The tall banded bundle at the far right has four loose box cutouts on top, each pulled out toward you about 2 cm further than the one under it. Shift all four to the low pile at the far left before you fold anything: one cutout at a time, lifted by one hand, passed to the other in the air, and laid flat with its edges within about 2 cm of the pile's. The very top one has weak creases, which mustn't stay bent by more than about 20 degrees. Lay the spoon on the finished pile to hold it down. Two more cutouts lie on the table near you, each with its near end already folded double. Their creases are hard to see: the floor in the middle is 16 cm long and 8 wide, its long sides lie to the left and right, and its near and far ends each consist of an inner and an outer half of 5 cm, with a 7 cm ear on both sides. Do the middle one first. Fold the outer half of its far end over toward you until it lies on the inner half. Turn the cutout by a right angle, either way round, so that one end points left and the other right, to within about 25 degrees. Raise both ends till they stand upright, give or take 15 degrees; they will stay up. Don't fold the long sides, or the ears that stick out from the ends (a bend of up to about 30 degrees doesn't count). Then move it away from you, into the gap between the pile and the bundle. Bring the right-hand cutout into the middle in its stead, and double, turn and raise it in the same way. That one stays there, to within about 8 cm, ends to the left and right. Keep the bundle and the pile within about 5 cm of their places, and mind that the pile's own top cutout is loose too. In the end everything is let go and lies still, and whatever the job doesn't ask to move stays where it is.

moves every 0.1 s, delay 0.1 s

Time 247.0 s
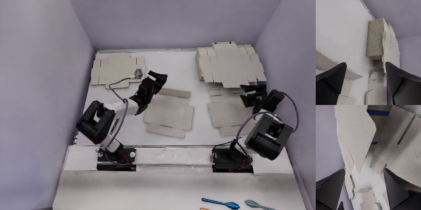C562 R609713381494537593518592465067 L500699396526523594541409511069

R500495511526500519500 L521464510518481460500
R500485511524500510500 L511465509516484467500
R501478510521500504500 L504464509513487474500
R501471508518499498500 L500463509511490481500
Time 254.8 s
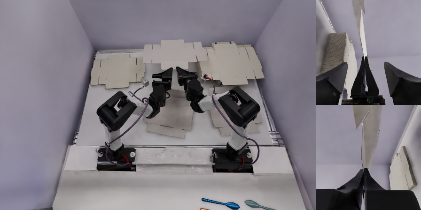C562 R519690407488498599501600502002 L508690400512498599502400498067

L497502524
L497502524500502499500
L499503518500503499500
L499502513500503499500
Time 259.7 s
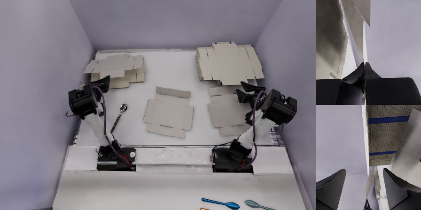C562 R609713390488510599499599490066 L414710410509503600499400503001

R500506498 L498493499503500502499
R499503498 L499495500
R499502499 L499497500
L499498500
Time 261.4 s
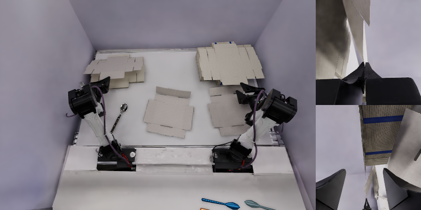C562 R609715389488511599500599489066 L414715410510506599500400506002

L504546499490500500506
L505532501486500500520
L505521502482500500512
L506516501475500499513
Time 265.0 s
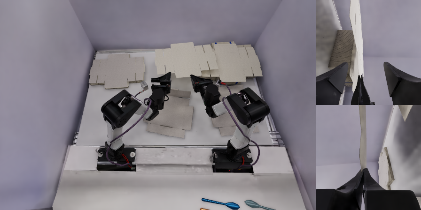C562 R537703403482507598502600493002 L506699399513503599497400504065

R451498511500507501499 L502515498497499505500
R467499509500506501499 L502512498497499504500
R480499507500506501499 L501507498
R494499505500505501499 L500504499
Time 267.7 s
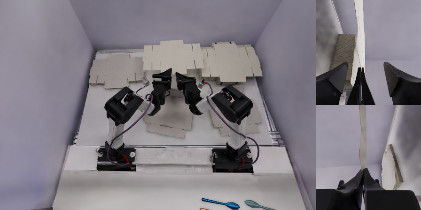C562 R518703407489506599500600494002 L507700407513504599499400504065

L500512507498502503460
L500511504498502503460
L499511504498501502460
L498510504498500502472
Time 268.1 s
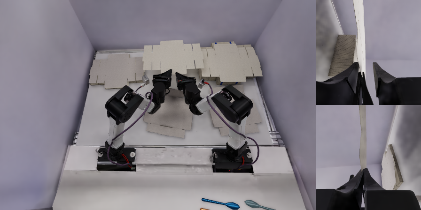C562 R518703407489506599500600494002 L508701409514504599500400504023

L497509504498500502477
L498506504499500501491
L497502503
L497501503
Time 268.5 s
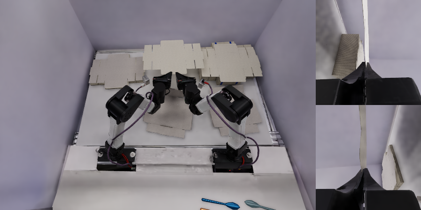C562 R519702407489506599500600494002 L508703409515506599501400506002

L497501502
R500501499499499499519 L496501502
R499500499499499499519 L496501502
R499500499499499499517 L497500501
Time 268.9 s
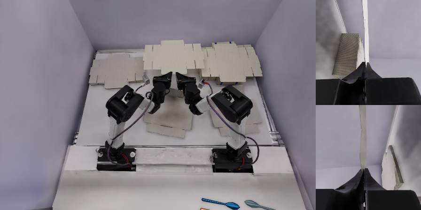C562 R519703407489506599500600494010 L508704410515506599502400506002

L502498498
L505496496
R502499500 L505496496
R502498500 L504496497
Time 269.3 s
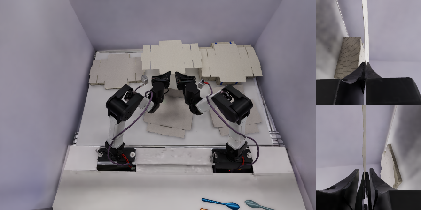C562 R518703407488507599501600493019 L506704411514507599502400507002

R504497486501501501540 L503496497
R507496472501501501540 L503496497
R526499469500501501535 L496497498
R545500475500502501509 L488499499
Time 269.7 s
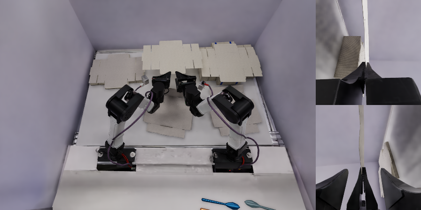C562 R518705400486509599503600491060 L507704410514507599502400507002

R565501488500504502505 L467502500
R574504495500504502500 L449506498
R574506496500503502500 L429507499501499500499
R569506493500501503500 L424499500503499498499
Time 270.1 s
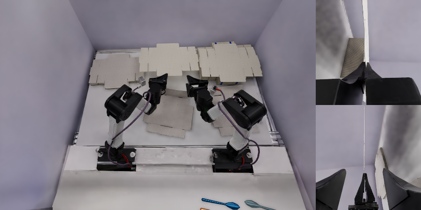C562 R540708397493512599503599488065 L495711410511511599504401511002

R565505491 L428492498505501497499
R564504491501498502500 L433491495506504498499
R564503492502497502500 L435493494506505498499
R562502493503496501500 L435495493506505499499
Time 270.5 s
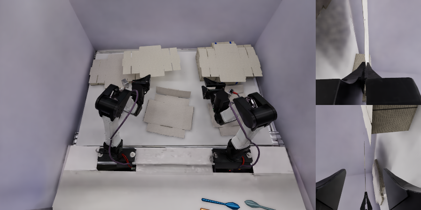C562 R564712396497516599500599484065 L470713411507512599502401512002

R560502494504494500500 L437496493506506499499
R558504494504493499500 L439497492506507500499
R557509494503492498500 L440502491505507501499
R556510494503491497500 L441508490503507501499
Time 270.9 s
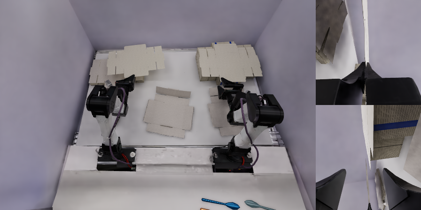C562 R585712395500515599496599485065 L448712412504508600500400508002

R550506497504491497500 L442514489501508502499
R544500500505491496500 L442514490501508502499
R528499500505491496500 L448510492502508502499
R516500499504492496500 L454505496504508502499
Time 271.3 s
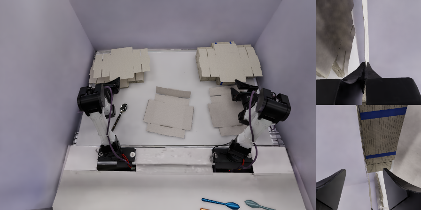C562 R604715395498514599495599486065 L425717411503510599498400510002

R505503498502493496500 L471501497504508502499
R500503498502495497500 L483499497504508502499
R501501499502497496500 L496498496503507502499
R502502500502499497500 L501498497502506502499
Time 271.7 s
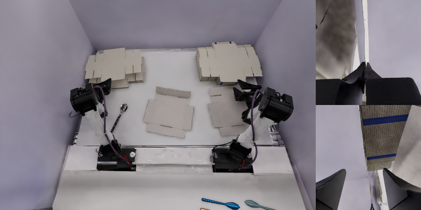C562 R606715394492513599496599487065 L414719411506508600498400508002

R504501500502500497500 L501498497502504502499
R505501501502500497500 L500498497502503502499
R505501501501500497500 L499499498502502502499
R503499501501501497500 L498499498502502502499
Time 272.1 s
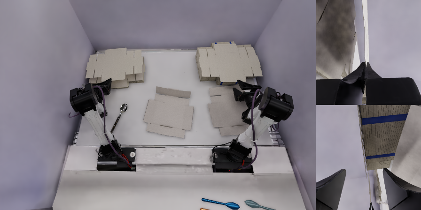C562 R606716394492512599497599488065 L415719410509508599498400508002

L498499498
L498499499
hold
hold
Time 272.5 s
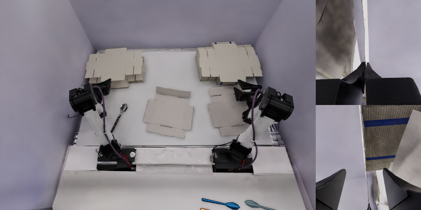C562 R607715395492511599500599489065 L414718410510506599500400506002

hold
hold
hold
L502505499498499500499
L503510497
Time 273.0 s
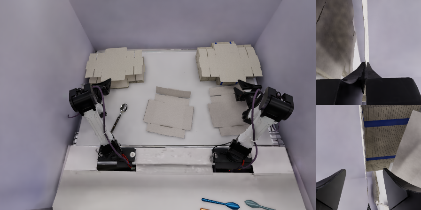C562 R607715395492511599500599489065 L414718410510506599500400506002

L504516497496499500499
L504521496494499499499
L504524497493499499499
L503525497493499499499
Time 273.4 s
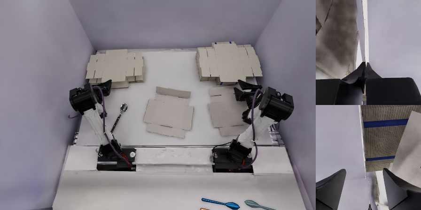C562 R607715395493511599500599488065 L414721410510508599501400508002

L505522499488499499520
L505517500484499498520
L506510500478499498519
L506504500474499498500
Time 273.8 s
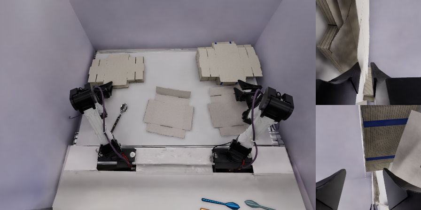C562 R607715394493511599500599489065 L414728409510517598500402517020

R500501503 L507502498470500499500
R500501506501499501500 L508508494466499498500
R501501514 L509520485461499496500
R502501521502500501500 L510526478459499495500
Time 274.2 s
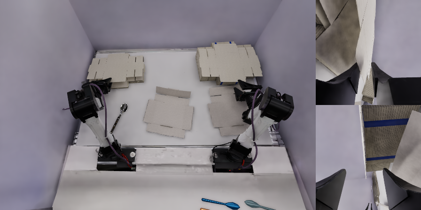C562 R607715395493511599500599489065 L414722412510535593501406535022

R502502528503500501500 L510527470460499495500
R501504530 L510523464462499496500
R502504521502500502460 L516514458472499497500
R502502514502501501460 L521505456480500498500
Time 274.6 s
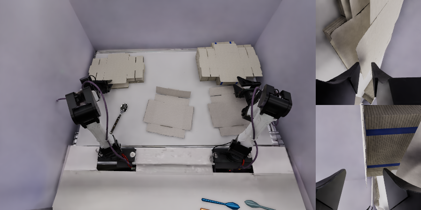C562 R607715401492509599501600491060 L414726408510560579498421561022

R502503507501501502460 L541494464493500499513
R502503505501501501472 L559490471501501499513
R501501505501500501477 L573489479507500498520
R501501505501500501492 L572483489512499498511
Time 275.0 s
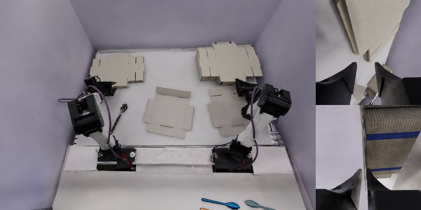C562 R608715402493508599500600492005 L426723400512564576500423564036

R500503504 L564476496516495498518
R500503503 L559472499518493498511
R500496501 L558471500519492498519
R500490500500500501499 L557472500519492498512
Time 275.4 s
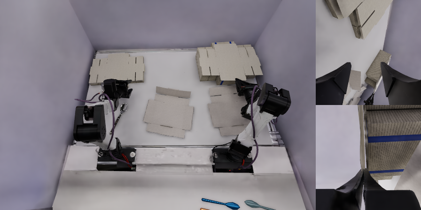C562 R608715404493507600500600493002 L451717398517552584503415552056

R499474498501500501499 L556476500519491498508
R498458497502500501499 L554479499519491498500
R480456498 L553485499517490498500
R462465498502499500499 L553492499516490498500
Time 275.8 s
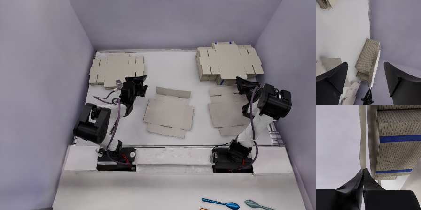C562 R607706404493504600501600496002 L477708398520532593504405532066

R442485498 L553490500516490498500
R433502497496499503499 L554483504518490497500
R435504498496502502499 L550475507519490496500
R438498499499504501499 L545474506518491496500
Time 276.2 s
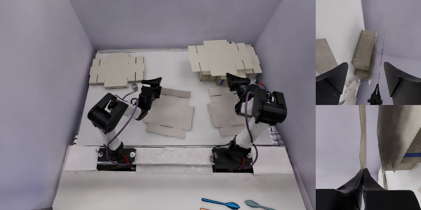C562 R587704404487505599500600495002 L496709397519522596504402521066

R442492500501506500499 L528480503514491498500
R444492500501506500499 L516486502510492499500
R445492500501507501499 L503492501505493500500
R446491502502507501499 L499496500502495501500
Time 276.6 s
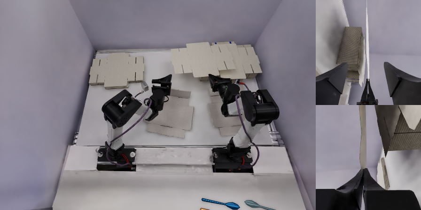C562 R563705404483508598501600492002 L507704398516507598500400507066

R445489506502507501499 L498500499500496502500
R445490509502507501499 L499502498499498502500
R445495509500507501499 L500503497
R444499507499507500499 L501503497
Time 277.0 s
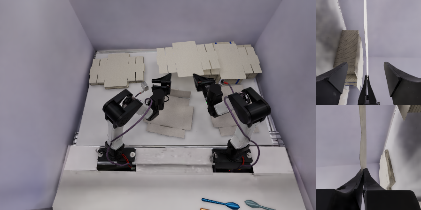C562 R540702404483506598501600494002 L506702399513505599500400505066

R449500507499507500499 L501503497
R455500507499506500499 L500503498
R472500507499506500499 L499502499
R485501506499506500499 L499503500
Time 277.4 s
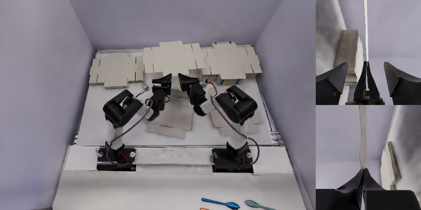C562 R520702405483505598500600495002 L507702398513505599500400505066

R497500505499505500499 L499502500
R502500504499504500499
R503499502
R502498502
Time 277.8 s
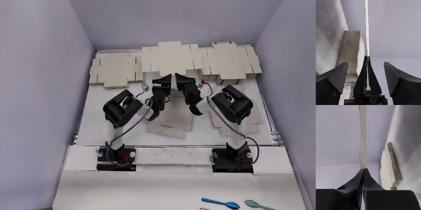C562 R518703406487506599500600494002 L507704398512507599502400507066

R501497502 L500498500
R501497501 L500497499
R500497501 L500497500
R500497501 L500497500
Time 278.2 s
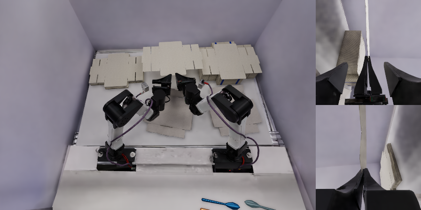C562 R518703406488507599501600493002 L507704398512507599502400507066

R500496501 L500498499
R500496500 L500497499
R501497500 L500497500
R501497500 L500498500
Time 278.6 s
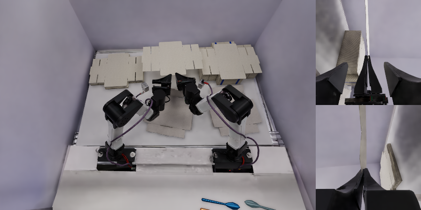C562 R518703407488507599501600493002 L507704398512507599502400507066

R501497500
R501497500
R501497500
R501497500 L500501506
R501497500 L499502513
R501497500 L499502520
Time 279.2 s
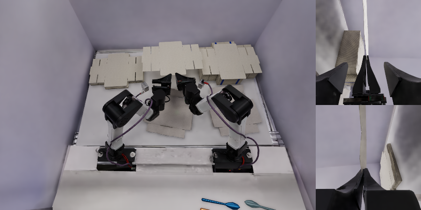C562 R518703407488507599501600493002 L507703398512506599501400506066

R501498500 L500504524
R500498499 L499511527
R500498499 L500519526496500503500
R500498499 L501521519495501504500
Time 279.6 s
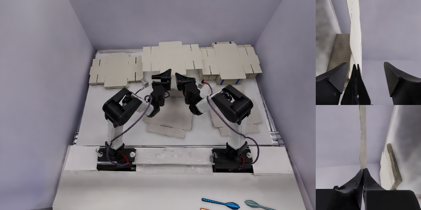C562 R518703407488507599500600493002 L506699405512503599498400503066

L501520514496501503500
L501518508496501503460
L501517506497501503460
L500516506497500502460
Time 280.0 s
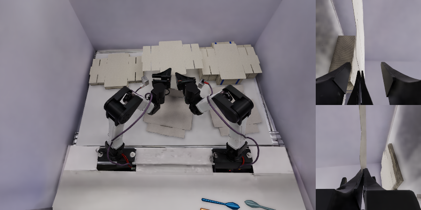C562 R518702407488506599500600494002 L507700407512505599499400505028

L500515506497500502472
L500515506497500502476
R500503500 L499511505498500501491
L498505504
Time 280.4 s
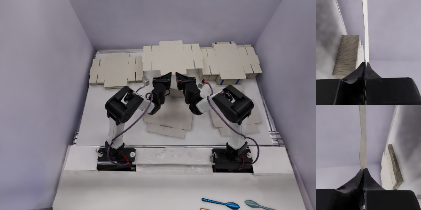C562 R519702407489507599500600493002 L507703408513507599501400507002

R498501499 L497504503
R497501499 L496504502
R497501499500498500519 L496504502
R497500498501498500519 L496504502
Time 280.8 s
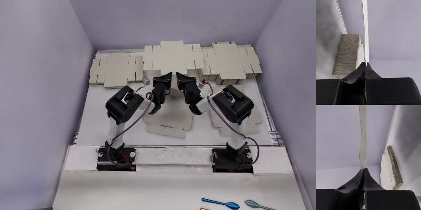C562 R519703407490507599500600493002 L508703408514507599501400507002

R497500499501498500517 L496503501
R499503499 L500498498
R501502500 L502497497
R501503500 L502497497
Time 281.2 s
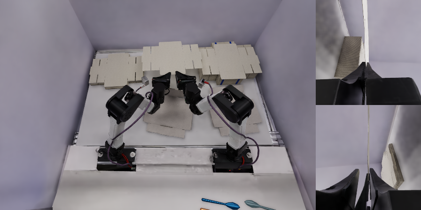C562 R518702407488506599500600494020 L506705409512508599501400508002

R501502500 L502497497
R504502486500501499540 L502497497
R507501473499501499540 L501497498
R526506472498501499535 L495498498
R545502481498502499509 L490498498
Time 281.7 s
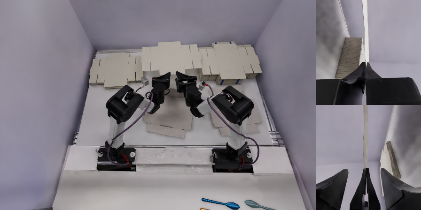C562 R519705400485508599502600492061 L506705410511509599501400509002

R565500495499504501505 L471501498
R575504503499504501500 L454503497
R574508503498502501500 L436500499503501499499
R569509500 L432491500506502497499
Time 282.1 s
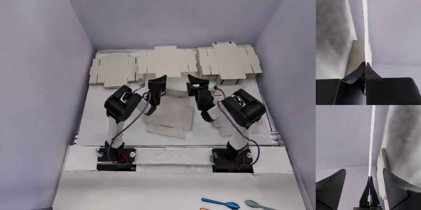C562 R538706398491509599501600491066 L497712409509514599504401513002

R565508499498496501500 L435485499508504496499
R563506498499495501500 L440485497509506496499
R562506499499495500500 L441486496509507497499
R560506498500494499500 L442487495509508498499
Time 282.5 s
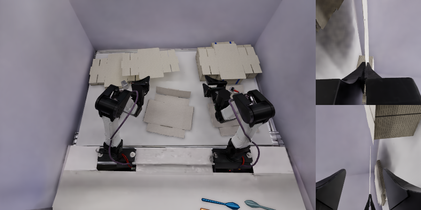C562 R566711399494512599498599487066 L468715410503515599502401515002

R560507498500493498500 L443487495509508499499
R560511498500493498500 L445489495509509499499
R560516499498493498500 L446492494508509500499
R559515501499492498500 L447498493507510501499
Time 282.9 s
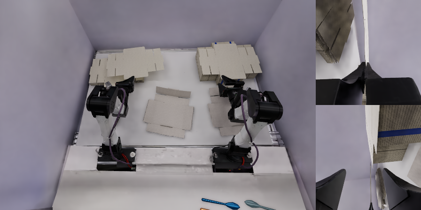C562 R586712399496512599497599488066 L448715411502512599500401512002

R553509504501492498500 L447505492505510501499
R549507504502492497500 L448506493504510502499
R532507502500493498500 L454503495505510502499
R521506502500494498500 L460496499507511503499
